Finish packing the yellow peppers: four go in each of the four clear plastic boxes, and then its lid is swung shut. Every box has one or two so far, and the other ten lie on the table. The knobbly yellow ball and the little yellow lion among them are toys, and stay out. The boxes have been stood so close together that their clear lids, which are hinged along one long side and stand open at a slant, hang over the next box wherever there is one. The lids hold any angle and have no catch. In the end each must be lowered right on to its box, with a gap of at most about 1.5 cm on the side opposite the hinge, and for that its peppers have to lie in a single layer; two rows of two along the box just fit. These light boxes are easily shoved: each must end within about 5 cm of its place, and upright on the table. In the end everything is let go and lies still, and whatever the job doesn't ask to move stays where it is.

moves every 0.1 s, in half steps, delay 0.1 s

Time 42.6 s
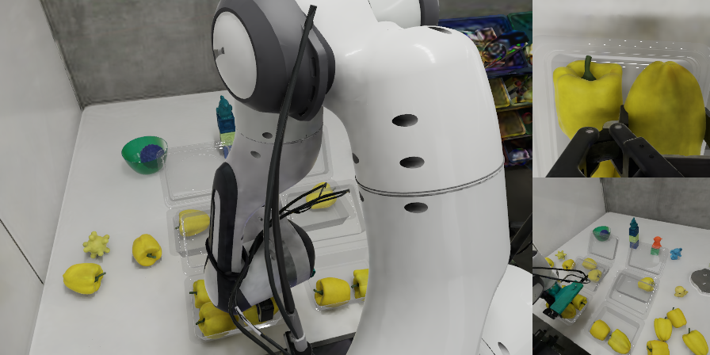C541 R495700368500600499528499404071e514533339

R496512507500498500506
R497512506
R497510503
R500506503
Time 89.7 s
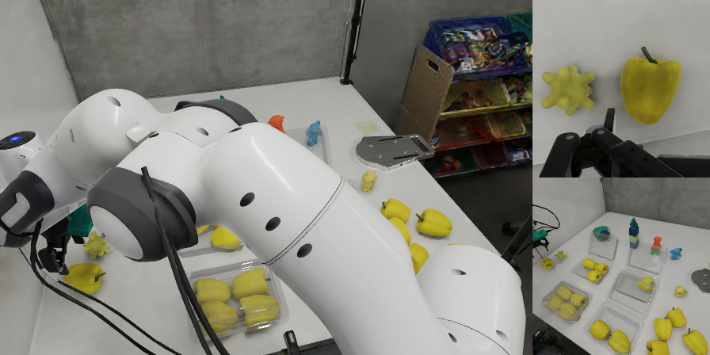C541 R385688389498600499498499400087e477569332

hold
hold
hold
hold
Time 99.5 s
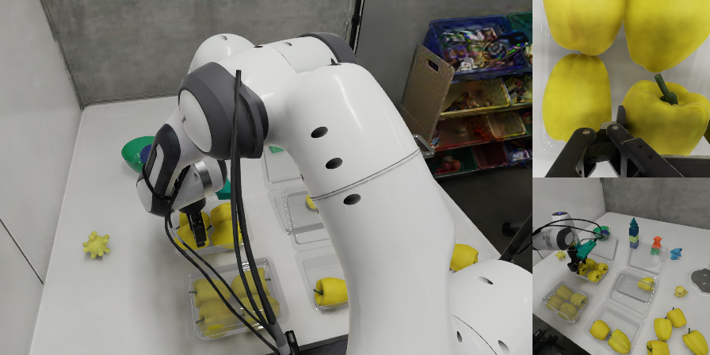C541 R453700418502600498538497408070e501554351

R491516519504498504512
R492516517504498504507
R495516514
R498514511
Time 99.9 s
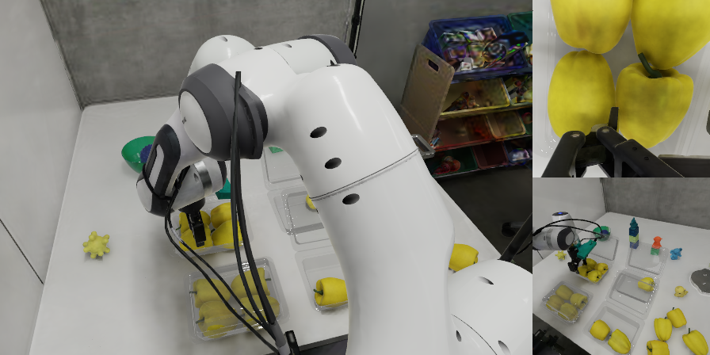C541 R452701420500600499539499408082e501555351

R499508507
R499502504
hold
R499496499
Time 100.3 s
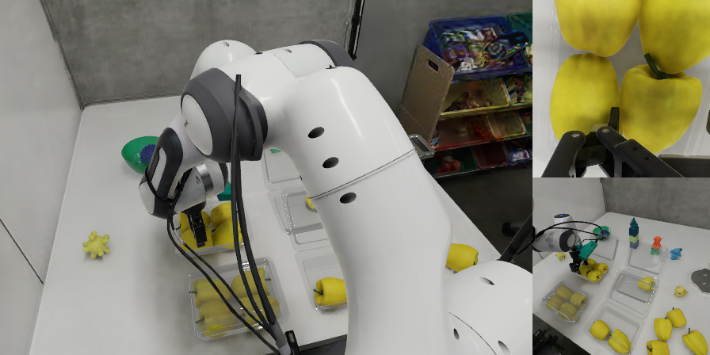C541 R452702421500600500539500408082e501557352

hold
R503474497
R503448497
R507414522500504500500
R516384545500506500500
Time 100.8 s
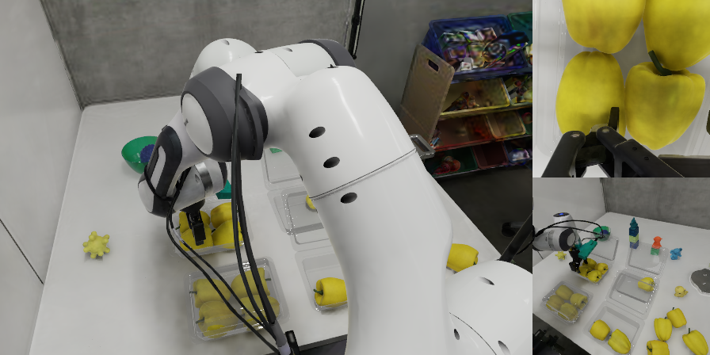C541 R451699423499600502539502408082e503555352

R527372568500508500505
R533370585499508501505
R535380595497508500505
R532392598497508500500
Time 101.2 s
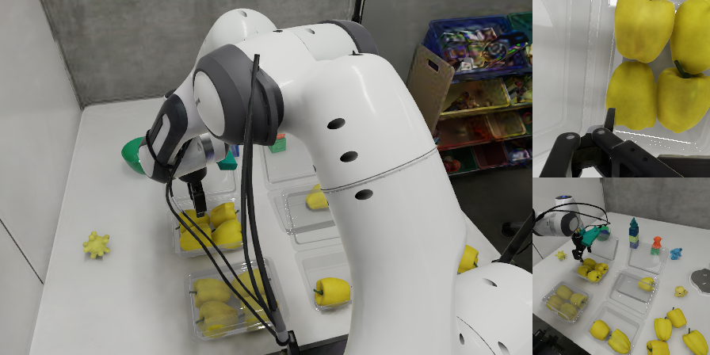C541 R454681437497600504535505407087e507550351

R525404599497510500500
R520414600497510500500
R513432586496508502500
R507450575496506502500
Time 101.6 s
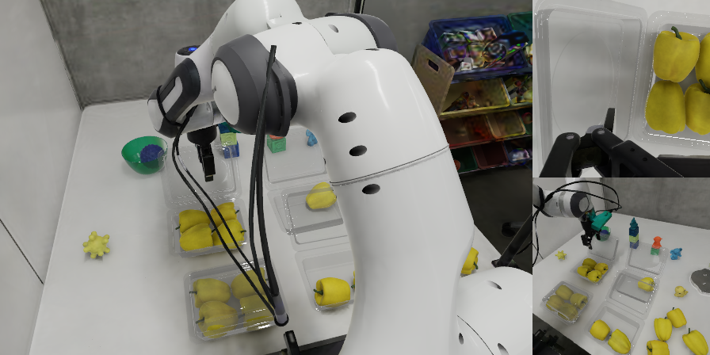C541 R459666453497600506531507405087e511550354

R502470559496504502500
R498482550
R496486543496502502500
R495486541
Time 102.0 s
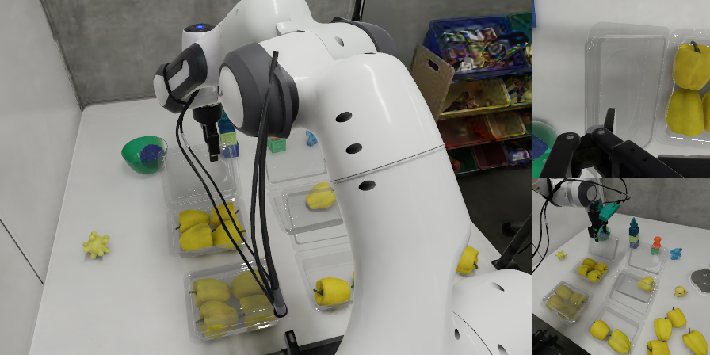C541 R461661463497600507529508405087e512554357

R496486540496504502500
R496486543494504503500
R496490543494504503500
R496494545
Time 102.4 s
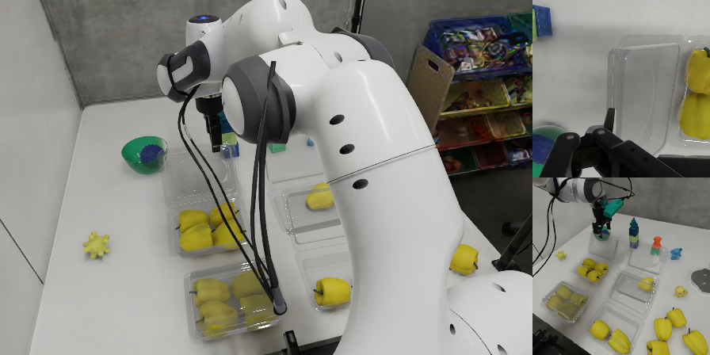C541 R462658470496600507527508404087e513559360

R495504541
R492512536497502503500
R488516527
R486520515
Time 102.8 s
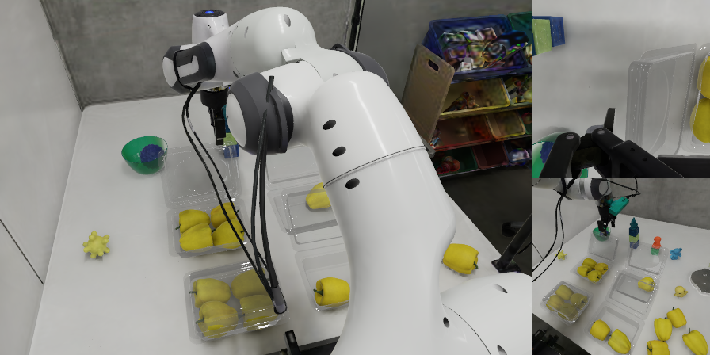C541 R464659476496600508526509404087e513566363

R485520505
R484518499
R486516498
R487514496
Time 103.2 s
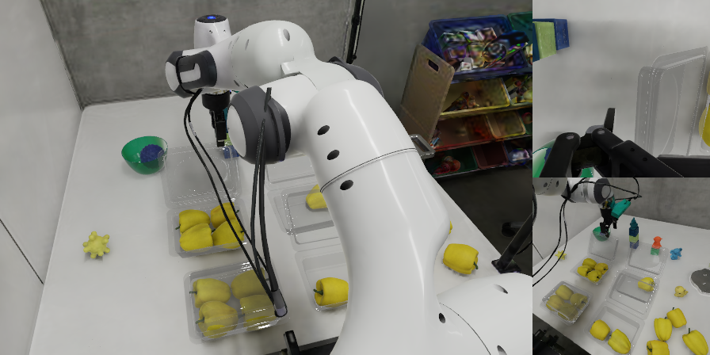C541 R464662478496600508525509404087e513571365

R488514495
R488508492
R487504491
R487498488
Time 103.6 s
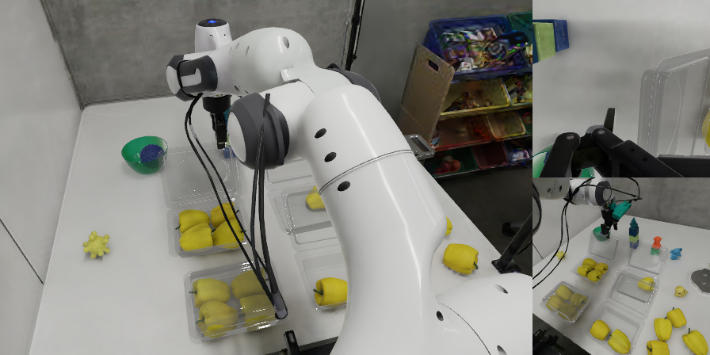C541 R464665479496600508525509404087e513573365

R487496488
R488496486
R488496486
R490498491
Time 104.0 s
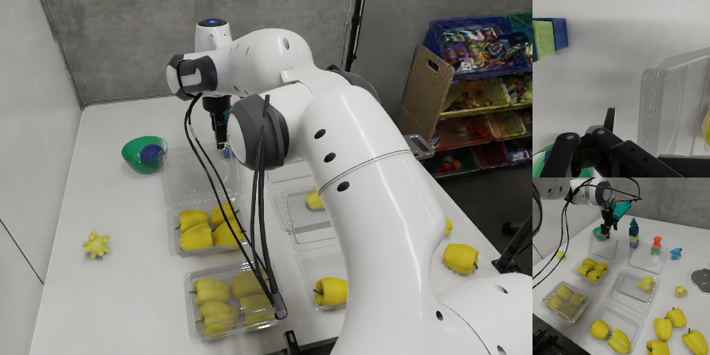C541 R463664479495600507525508404087e513574365

R493500493
R494502497
hold
hold
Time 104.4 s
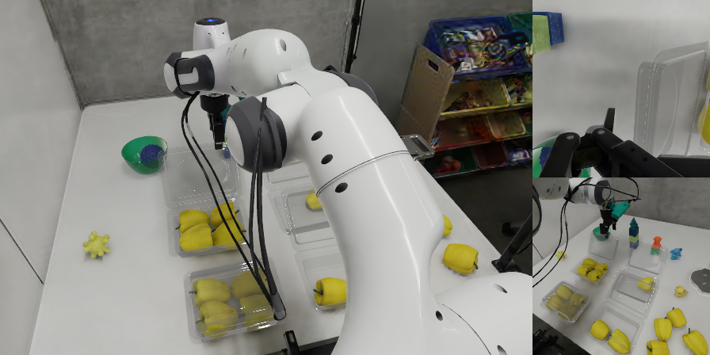C541 R462664478495600506526507404087e512574365

hold
hold
hold
hold
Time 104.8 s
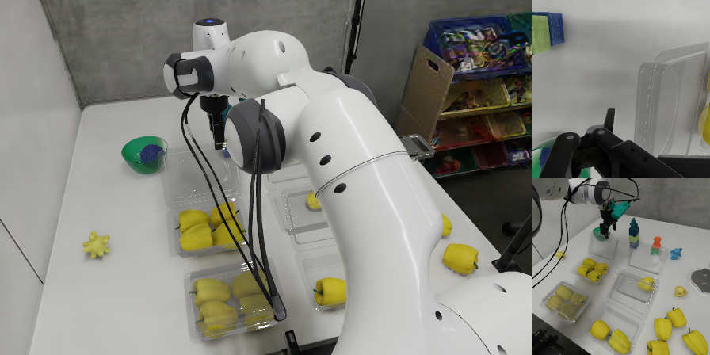C541 R462664478495600506526507404087e512575365

hold
R501518496
R501538493500502500500
R501560493
R500574494
R497570500
R496562504506502503500
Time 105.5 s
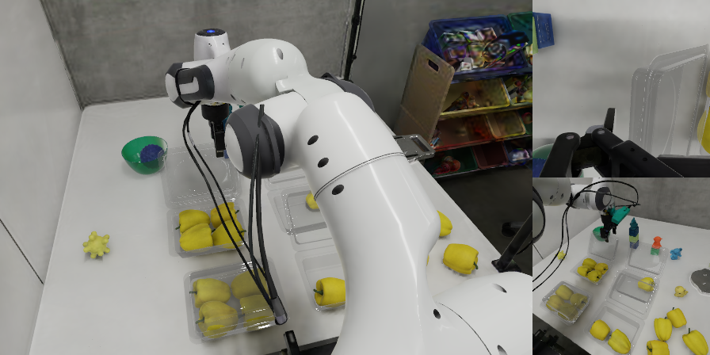C541 R463673476496600504526505404087e511578366

R493550507509502502500
R492540509509502502500
R493536507509502502500
R493536505507502504500
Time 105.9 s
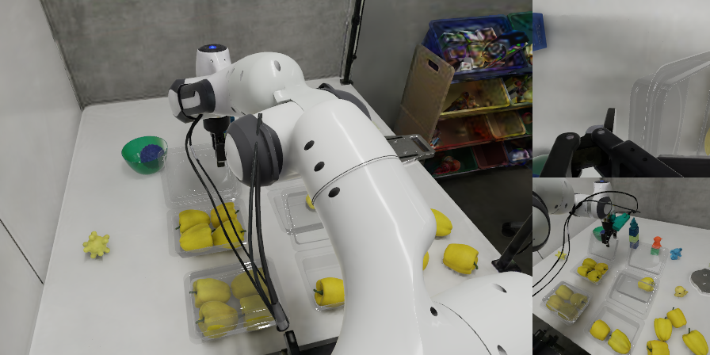C541 R462680477495600506526507404087e511582366

R494526503506502503500
R494516503
R498504496501502501500
R498496490499502499500
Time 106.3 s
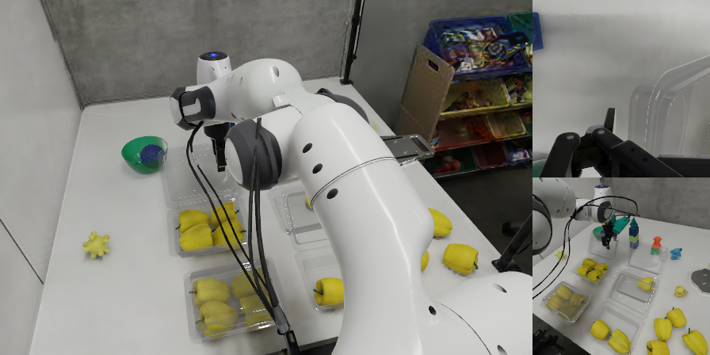C541 R462684477495600507526508404087e511583367

R501492484494502497500
R502490477493502496500
R503484476491502495500
R503480476494502495500
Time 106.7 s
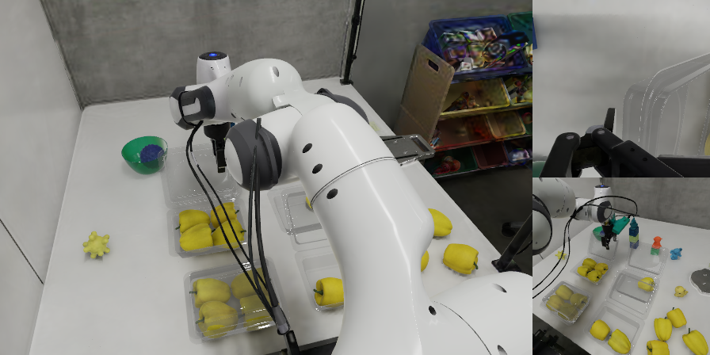C541 R463684475496600504526505404087e511583367

R505476477494502495500
R506472476495502493500
R509472476493502493500
R512474473493504493500
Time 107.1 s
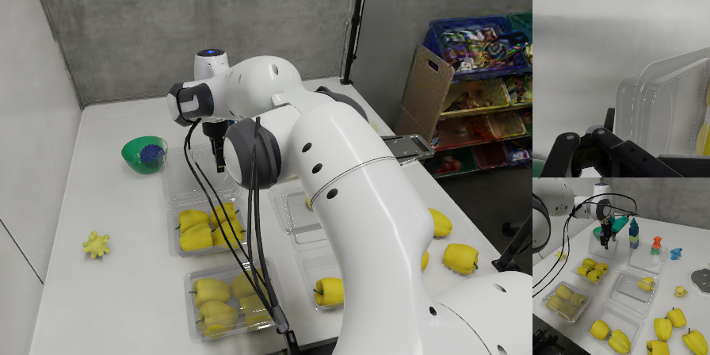C541 R463682473498600501527502404087e511582366

R512474470493504493500
R512476470494504495500
R511476467494504495500
R514476464491504495500
